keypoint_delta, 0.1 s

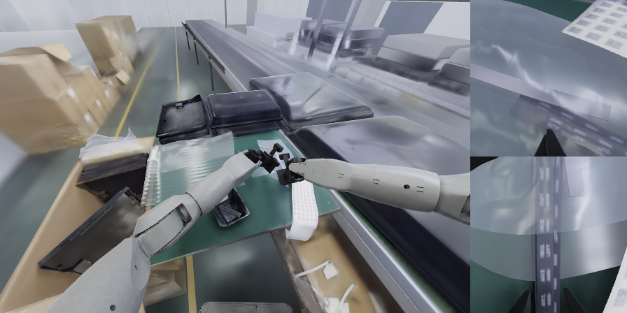R 247 627 457, 11 89 44, 98 -17 9, 21. L 219 634 559, 69 61 38, 50 -2 -87, 0. Base. Camera 659, 0 72 70, 100 0 0

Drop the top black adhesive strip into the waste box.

R497504510508499499499499499 L499495507498500506497499506 B500500500
